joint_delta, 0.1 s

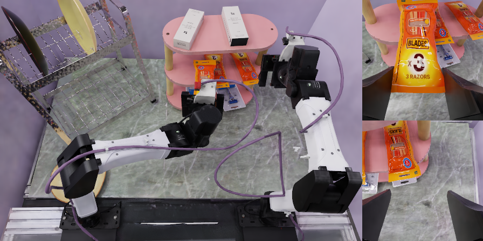R joints -4 79 80 -33 -3 -2, 402 -321 300, 86 0 -52, 1 -100 0, 87. L joints -66 101 79 6 -57 -17, 318 -79 279, 98 -14 -14, -13 -99 7, 72. Camera -176 11 958, 52 -2 -85, -2 -100 1

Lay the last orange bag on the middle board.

R500500500500500500501 L540547558389490463460
